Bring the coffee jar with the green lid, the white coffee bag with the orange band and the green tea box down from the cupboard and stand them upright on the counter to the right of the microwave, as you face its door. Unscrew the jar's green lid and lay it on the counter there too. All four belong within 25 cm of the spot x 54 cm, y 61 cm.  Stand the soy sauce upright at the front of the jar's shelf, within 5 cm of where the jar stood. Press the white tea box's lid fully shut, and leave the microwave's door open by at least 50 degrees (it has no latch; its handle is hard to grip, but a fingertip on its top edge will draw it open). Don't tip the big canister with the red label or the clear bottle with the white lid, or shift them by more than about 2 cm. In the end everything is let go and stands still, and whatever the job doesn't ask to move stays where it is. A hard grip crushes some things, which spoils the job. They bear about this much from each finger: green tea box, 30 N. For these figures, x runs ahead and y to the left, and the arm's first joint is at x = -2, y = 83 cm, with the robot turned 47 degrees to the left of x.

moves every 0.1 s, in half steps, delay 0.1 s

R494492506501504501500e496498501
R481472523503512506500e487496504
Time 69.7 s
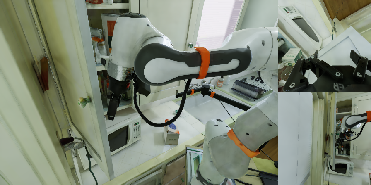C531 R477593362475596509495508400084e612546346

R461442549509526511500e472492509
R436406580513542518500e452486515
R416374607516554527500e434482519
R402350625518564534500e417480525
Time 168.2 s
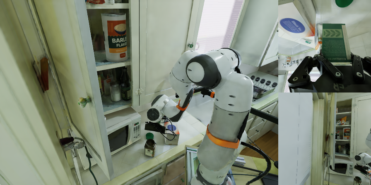C531 R534690471515567573402500521062e568550379

R455634587492476500500
R467624566492484500500
R481602540493492502500
R486582523493496502500e500558569
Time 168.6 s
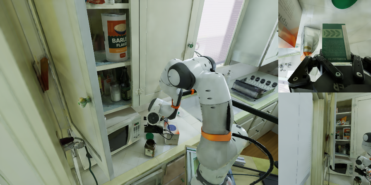C531 R529708484507567574400501508062e558563397

R490558510494498503500e518538553
R499538507
R504524507
R504518504
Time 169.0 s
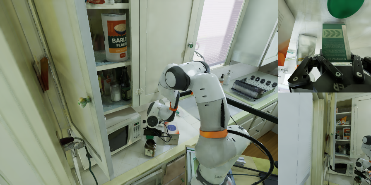C531 R527717486505569572400500507062e558570405

R501512501e523508519
R501508499e523504517
R504506499
R508504497
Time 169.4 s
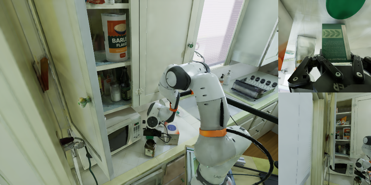C531 R526719486504569572400498507062e559571407

R507504496
R507504496
R507504496
R508504497
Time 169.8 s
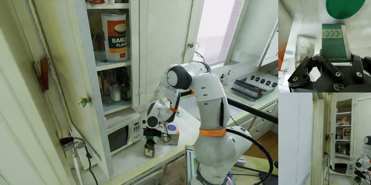C531 R526719486504569572400499507062e560571407

R507504496
R507504496
R507504496
R507504496
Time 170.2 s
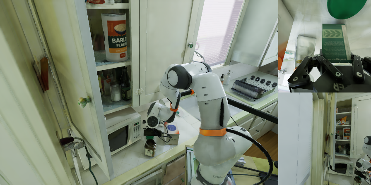C531 R526719487504569572400500506062e561571408

R507504496
R507504496
R507504496
R506504494499502499522
R504504496499502499522
R504502496499502499520
R497494503500500500512
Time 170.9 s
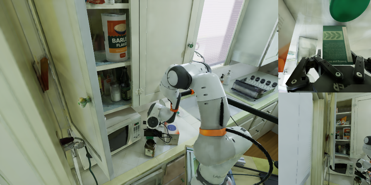C531 R528720485505570571400500507076e561571408

R493488507
R490486507
R490486507
R492486506
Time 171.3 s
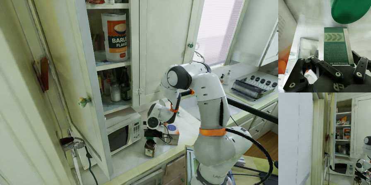C531 R528721485506570571400501507084e561571408

R493488504
R494492500
R496496499
R497500497
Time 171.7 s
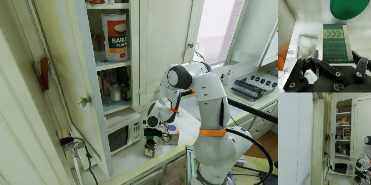C531 R527719486505569572400500507084e561571408

R497486480
R498472468
R499448446
R504426429e533430437
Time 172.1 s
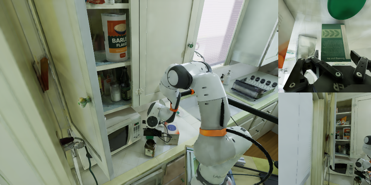C531 R526717485505569572400500507084e561569406

R525414416494502500500e548416421
R549408409490502502500
R566414400486508500500
R573420393483512500500
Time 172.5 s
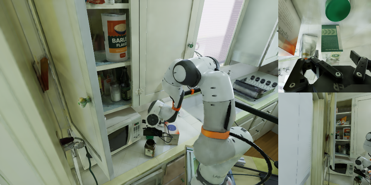C531 R527708475505572569400499507084e565560397

R553434379483516500500
R533448371486520500500
R503468361487526502500
R481484356487532502500
